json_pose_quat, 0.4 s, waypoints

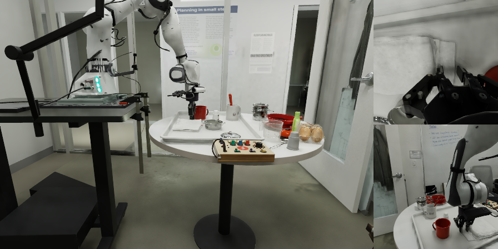R 468 128 25, 0 -1 -100, 22 98 -1, 37. Camera 414 -1073 293, 2 97 -24, 100 -2 0
{"arm": {"position": [0.468, 0.128, 0.025], "rotation": [0.001, 0.110, 0.994, -0.007], "gripper": 0.037}}

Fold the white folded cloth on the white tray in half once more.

{"arm": {"position": [0.469, 0.129, 0.020], "rotation": [-0.003, 0.116, 0.993, 0.000], "gripper": 0.000}}
